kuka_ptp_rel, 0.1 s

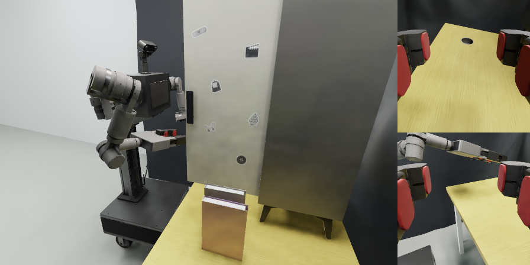R joints 9 54 62 112 -109 -98 -18, 371 -158 308, 39 91 -17, 92 -40 -3, 106. L joints -94 -81 149 -108 53 67 -76, 765 250 191, 94 -4 -34, 0 -99 12, 106. Torso joints 578. Base. Head 0 34. Camera 753 -1134 707, -26 90 -34, 96 28 0

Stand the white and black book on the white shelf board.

R: PTP_REL {A1 1.34, A2 -2.79, A3 -4.64, A4 -0.67, A5 -2.83, A6 -1.73, A7 -0.86}
